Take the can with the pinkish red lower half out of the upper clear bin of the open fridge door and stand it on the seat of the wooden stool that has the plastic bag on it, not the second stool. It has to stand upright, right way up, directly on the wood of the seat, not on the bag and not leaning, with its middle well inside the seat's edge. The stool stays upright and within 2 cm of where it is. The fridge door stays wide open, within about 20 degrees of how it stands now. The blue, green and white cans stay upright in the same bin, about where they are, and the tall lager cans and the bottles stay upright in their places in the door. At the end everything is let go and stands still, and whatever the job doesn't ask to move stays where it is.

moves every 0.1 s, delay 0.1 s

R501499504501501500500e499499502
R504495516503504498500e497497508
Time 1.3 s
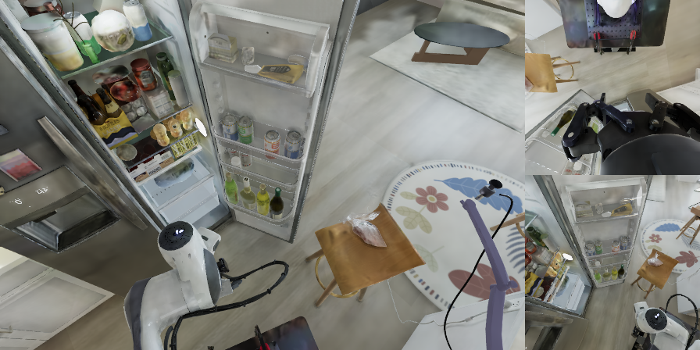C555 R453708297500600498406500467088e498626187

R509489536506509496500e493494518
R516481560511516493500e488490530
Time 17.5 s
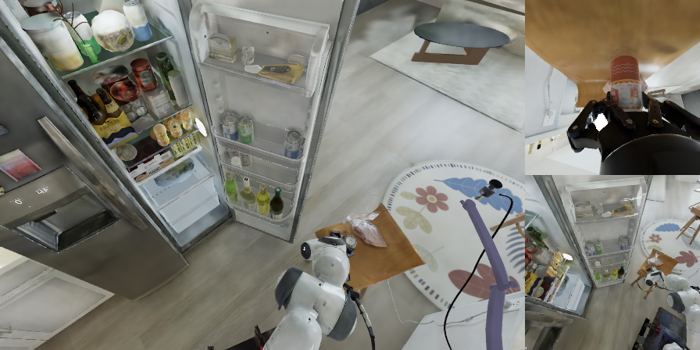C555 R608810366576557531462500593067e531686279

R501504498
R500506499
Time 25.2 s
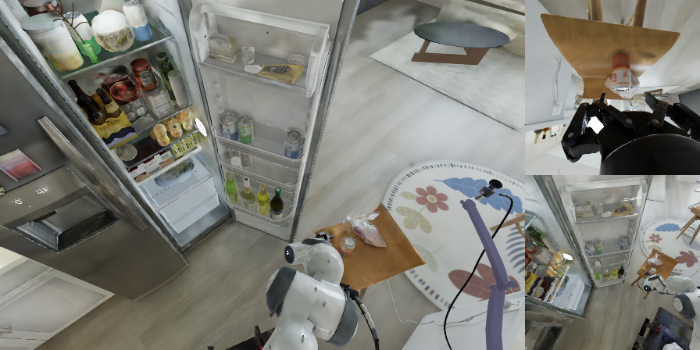C555 R590798359576557531461502592088e525666275

done
